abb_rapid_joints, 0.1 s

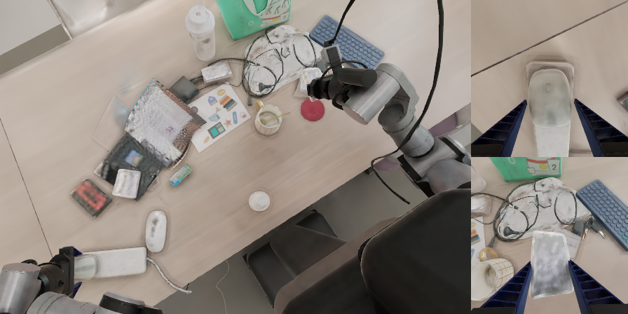R joints -20 -31 4 -121 -17 96 -55, 433 -301 145, 56 -14 -82, -24 -97 0, 57. L joints -50 54 29 -13 17 74 73, 342 622 52, 6 11 -99, 89 -45 0, 82. Camera 248 114 928, 15 -10 -98, -53 -85 0
T_ROB_R: MoveAbsJ [-20.2,-31.3,4.1,-120.8,-17.2,96.1,-54.6], vmax, fine, tool0;
T_ROB_R: g_MoveTo 57.0;
T_ROB_L: MoveAbsJ [-49.6,54.5,29.2,-13.3,16.8,73.8,73.0], vmax, fine, tool0;
T_ROB_L: g_MoveTo 82.3;

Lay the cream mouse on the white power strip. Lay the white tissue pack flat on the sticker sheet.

T_ROB_R: MoveAbsJ [-21.9,-33.0,7.4,-120.5,-21.1,93.2,-58.4], vmax, fine, tool0;
T_ROB_R: g_MoveTo 46.6;
T_ROB_L: MoveAbsJ [-51.4,55.8,28.8,-12.0,16.4,75.3,73.2], vmax, fine, tool0;
T_ROB_L: g_MoveTo 83.1;
